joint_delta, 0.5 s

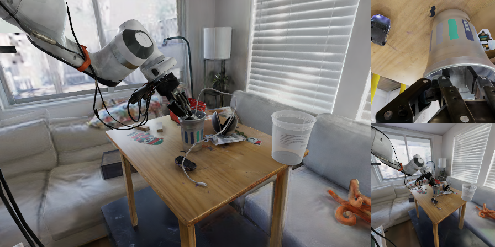R joints 1 1 10 -116 -38 125 88, 614 9 109, 30 -45 -84, 84 55 0, 27. Camera 147 -463 367, 63 67 -38, 72 -69 -3

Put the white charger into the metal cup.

R503503500504498492502513
